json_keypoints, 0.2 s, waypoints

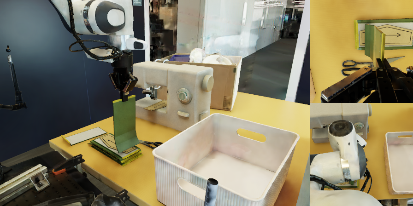R 516 98 232, 1 0 -100, -7 100 0, 4. Camera 73 -566 493, 63 70 -33, 75 -66 0
{"arm": {"points": [515.3, 98.1, 352.5, 517.3, 86.0, 232.5, 515.6, 109.6, 232.5]}}

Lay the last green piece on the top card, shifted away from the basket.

{"arm": {"points": [507.2, 70.8, 365.0, 507.2, 60.4, 245.0, 505.4, 80.6, 244.9]}}
